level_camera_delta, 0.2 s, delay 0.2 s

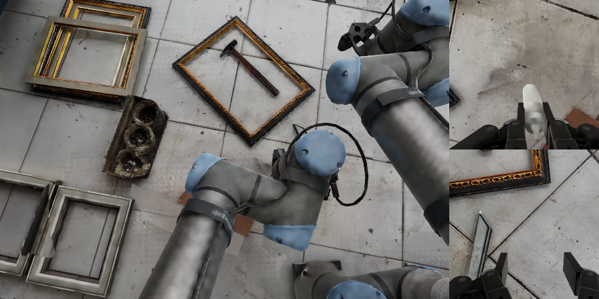R 366 657 346, 0 100 0, 82 0 57, 58. L 170 706 107, 0 100 0, 13 0 -99, 19. Camera 830, 4 97 26, 100 -4 0

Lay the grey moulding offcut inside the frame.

R460561409500523500499 L392501451500500500499
